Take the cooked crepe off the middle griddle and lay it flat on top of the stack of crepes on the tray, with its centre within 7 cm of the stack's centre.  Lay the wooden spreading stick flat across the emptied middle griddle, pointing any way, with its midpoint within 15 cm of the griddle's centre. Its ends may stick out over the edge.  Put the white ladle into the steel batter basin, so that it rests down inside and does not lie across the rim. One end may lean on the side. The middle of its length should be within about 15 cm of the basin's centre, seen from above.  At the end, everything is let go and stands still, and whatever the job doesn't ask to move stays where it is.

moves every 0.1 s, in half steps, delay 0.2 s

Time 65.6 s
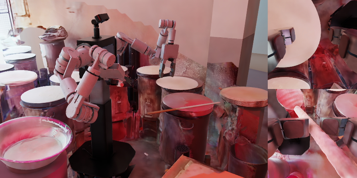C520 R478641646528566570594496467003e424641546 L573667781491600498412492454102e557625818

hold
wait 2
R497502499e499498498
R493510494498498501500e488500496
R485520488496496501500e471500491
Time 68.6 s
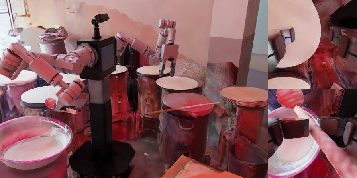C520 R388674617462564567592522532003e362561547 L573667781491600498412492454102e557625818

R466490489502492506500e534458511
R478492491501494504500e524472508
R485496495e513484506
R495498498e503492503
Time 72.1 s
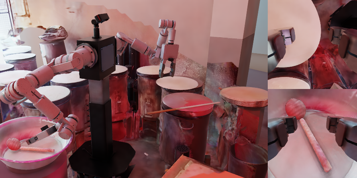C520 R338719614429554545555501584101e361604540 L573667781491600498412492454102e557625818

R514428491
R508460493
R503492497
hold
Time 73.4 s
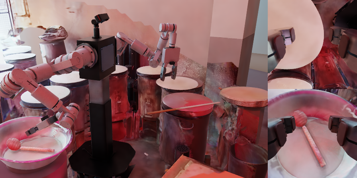C520 R340705613429555545554501584101e358595541 L577674775496599510410501456102e555629805

L511528453522510485500e470526413
L510518447521512482500e467524412
L507508444520514480500e462522414
L505498443518514479500e458518415
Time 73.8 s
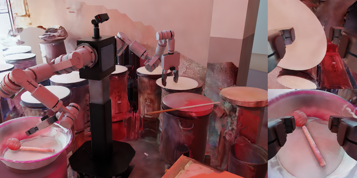C520 R340705613429555545555501584101e358595541 L580680766509596525408518464102e549634788

L503488439515514477500e456514420
L501480440513512478500e455510425
L496474444511512479500e456506433
L494470449508510480500e460504444
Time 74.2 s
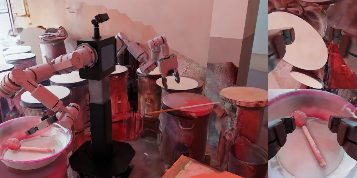C520 R340705613429555545554501584101e358595541 L582677754528589535410537476102e541637772

L493472458505508483500e467502457
L493478469504506488500e476502469
L495488481502504493500e485500482
L499496492e493500494
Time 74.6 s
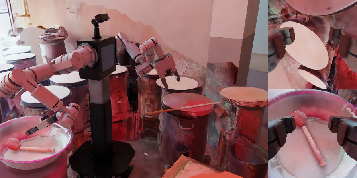C520 R340706613429555545554501584101e358595541 L581672746541583537415549483102e535638762

hold
hold
hold
hold
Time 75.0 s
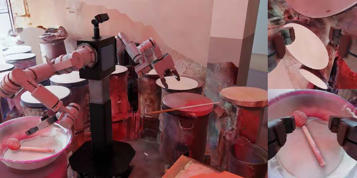C520 R340706613429555545554501584101e358595541 L581671745542583537415550484102e533639760

L499502503e497504499
L500512506501496497500e492512501
L502524510502492493500e486524503
L499534515503488490500e478538504
L498542522502486489500e470548505
L495546527503486486500e462556508
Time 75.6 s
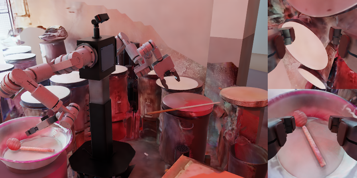C520 R340706613429555545554501584101e358595541 L581675747544581540418554480102e530643761

L490550531505484485500e455562510
L487550535506484483500e447564513
L484548538507484478500e442568515
L478544540506486476500e434568518
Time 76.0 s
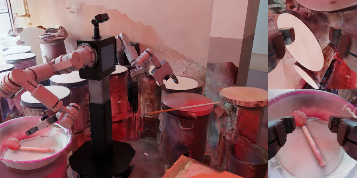C520 R340706613429555545554501584101e358595541 L580684754548574548429564473102e521655763

L471536538506488476500e430564519
L467528538508490476500e426560519
L464520535508492476500e424554520
L459512532509494478500e424548520
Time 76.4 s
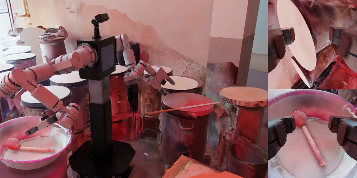C520 R340706613429555545554501584101e358595541 L576691762556561556445578470102e507668767

L458504526507496478500e426542519
L459498522507498478500e429536520
L459494517506498481500e437530519
L462492514505500483500e444522516
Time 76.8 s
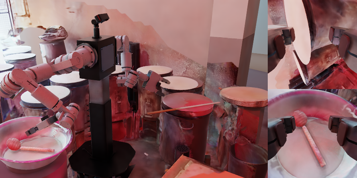C520 R340706613429555545554501584101e358595541 L568691768563547561461588472102e493677771

L468490512503500486500e452518515
L476492509503500490500e466512511
L486496503e481506505
L494498500e492502503
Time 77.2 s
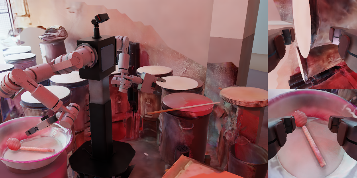C520 R340706613429555545554501584101e358595541 L562689770568539562471592475102e484681773

hold
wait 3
L517502517e508506516
L548506544e530512540
L555504550e536512544
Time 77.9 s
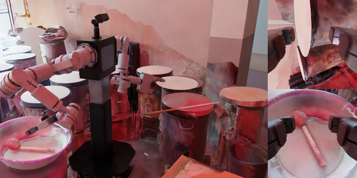C520 R340706613429555545554501584101e358595541 L562689770568538562471592475102e483682775

L529498528e519506523
L507498508
hold
hold
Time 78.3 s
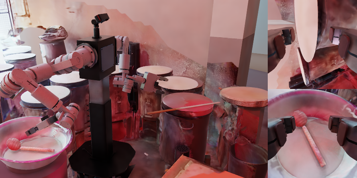C520 R340706613429555545554501584101e358595541 L569690777568538563471592475102e487683780

hold
L500500500500500500460
L500500500500500500460
L500500500500500500460
L500500500500500500460
L500500500500500500488
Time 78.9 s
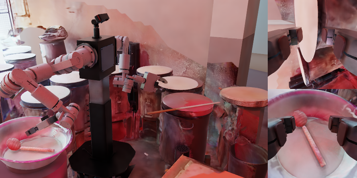C520 R340706613429555545554501584101e358595541 L569690777568538563471592475017e487683780

L500500500500500500481
L500500500500500500495
hold
hold
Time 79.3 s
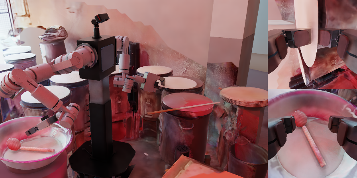C520 R340706613429555545554501584101e358595541 L569690777568538563471592475000e487683780

hold
hold
hold
hold
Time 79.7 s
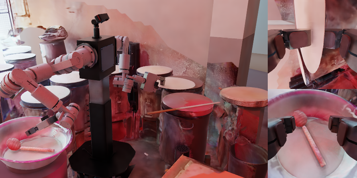C520 R340706613429555545554501584101e358595541 L569690777568538563471592475000e487683780

hold
hold
hold
hold
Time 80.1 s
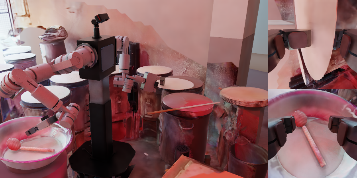C520 R340706613429555545554501584101e358595541 L569690777568538563471592475000e487683780

hold
hold
L507476495501504497500
L516452492502506495500
